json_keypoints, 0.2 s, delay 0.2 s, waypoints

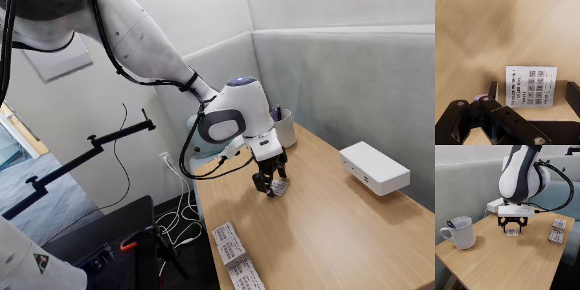R 550 113 9, 1 0 -100, 87 50 1, 77. Camera 379 -370 503, 11 87 -49, 87 -32 -37
{"arm": {"points": [549.7, 112.6, 129.2, 508.2, 88.8, 8.9, 592.5, 136.9, 9.5]}}

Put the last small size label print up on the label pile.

{"arm": {"points": [550.5, 111.5, 129.0, 525.1, 98.0, 8.9, 575.8, 126.2, 9.0]}}
